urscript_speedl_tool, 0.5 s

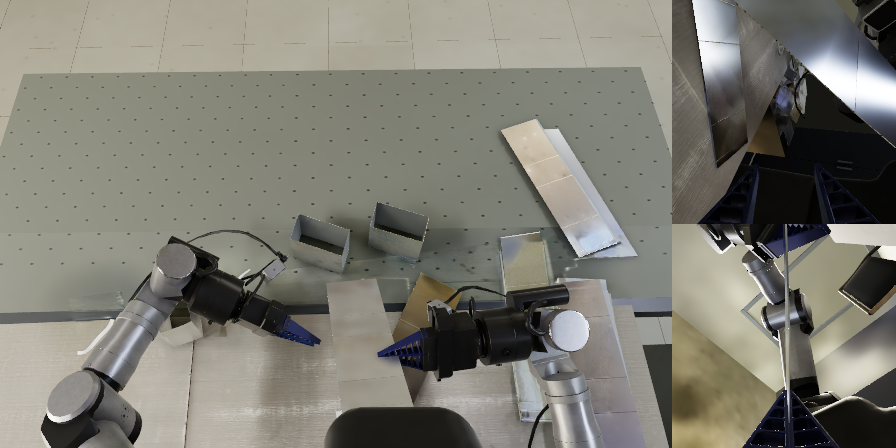R 73 890 221, -100 0 -10, 6 77 -64, 2. L -46 1008 277, 90 33 -28, 29 -94 -17, 41. Camera 1174, 0 89 46, 100 0 0

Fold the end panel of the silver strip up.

speedl(in_tool([0.000, 0.000, 0.000, 0.00, 0.00, 0.00]), a=5) # right
rq_move(255) # right
speedl(in_tool([0.042, 0.017, -0.034, -0.30, 0.21, -0.57]), a=5) # left
rq_move(152) # left
